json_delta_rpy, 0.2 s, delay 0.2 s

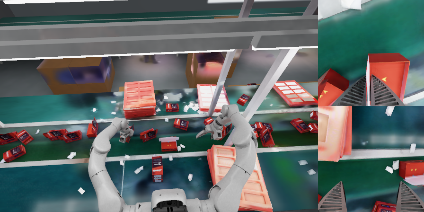R 557 -363 200, 10 25 -96, 0 97 25, 118. L 682 277 92, 33 1 -94, 34 93 13, 3. Camera -107 34 1324, 68 -3 -73, -6 -100 -2

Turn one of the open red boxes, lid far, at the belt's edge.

{"left": {"position": {"x": -7.1, "y": 1.7, "z": -1.9}, "rotation": {"roll": -1.1, "pitch": 0.2, "yaw": 8.0}, "grip": 0.00}}
